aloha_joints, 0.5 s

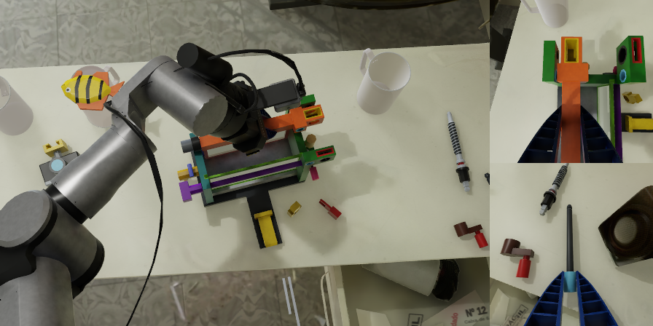R joints -25 -82 82 -67 145 33 134, 327 -488 23, 62 30 -73, 40 -92 -3, 15. L joints -65 31 -48 -64 75 65 127, 496 -2 133, 15 -48 -87, -95 -30 0, 22. Camera 138 31 1125, 28 1 -96, 2 -100 0
[-1.133, 0.533, -0.842, -1.124, 1.316, 1.131, 2.214, 0.22, -0.433, -1.432, 1.438, -1.162, 2.537, 0.583, 2.334, 0.15]

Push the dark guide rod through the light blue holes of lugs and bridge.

[-1.133, 0.533, -0.842, -1.124, 1.316, 1.131, 2.214, 0.07, -0.436, -1.505, 1.429, -1.251, 2.527, 0.562, 2.331, 0.01]
